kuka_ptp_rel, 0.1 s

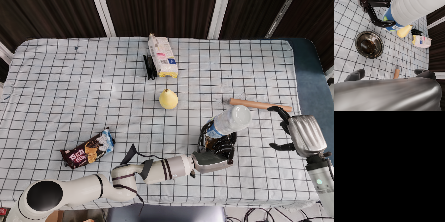R joints 24 -66 3 -89 -81 78 0, 424 -347 221, 39 59 -71, 83 11 55, 98, tips -19 68 139, -24 154 142, -27 81 82, -41 82 70, -57 80 61. L joints -78 -116 -17 -50 -73 -42 -63, 421 -198 239, 89 -35 28, -26 -91 -32, 62, tips -16 81 130, -6 132 149, 9 80 90, 27 80 84, 43 78 76. Camera 209 -42 856, 40 0 -92, -2 -100 -1

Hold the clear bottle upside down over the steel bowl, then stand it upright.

R: GRIP(103.0)
L: PTP_REL {A1 -0.70, A2 -0.91, A3 -0.55, A4 0.96, A5 -0.52, A6 -0.63, A7 -2.32}
L: GRIP(18.5)
